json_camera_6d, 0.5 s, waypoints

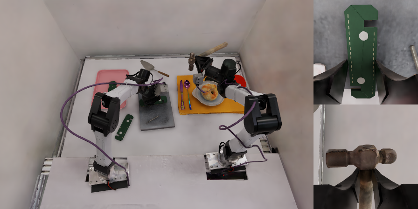R 207 -238 910, -80 -48 35, -3 -56 -83, 20. L -24 -27 1030, 55 28 79, 15 89 -43, 48. Camera 954, -2 -49 -87
{"right": {"position": [0.207, -0.238, 0.910], "rotation": [-0.594, 0.673, -0.440, -0.027, -0.563, -0.826], "gripper": 0.020}, "left": {"position": [-0.024, -0.027, 1.030], "rotation": [0.822, -0.354, -0.446, 0.153, 0.892, -0.425], "gripper": 0.048}}

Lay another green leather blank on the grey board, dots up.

{"right": {"position": [0.207, -0.238, 0.910], "rotation": [-0.594, 0.673, -0.441, -0.027, -0.564, -0.825], "gripper": 0.000}, "left": {"position": [-0.011, -0.028, 1.020], "rotation": [0.813, -0.342, -0.470, 0.123, 0.891, -0.437], "gripper": 0.030}}
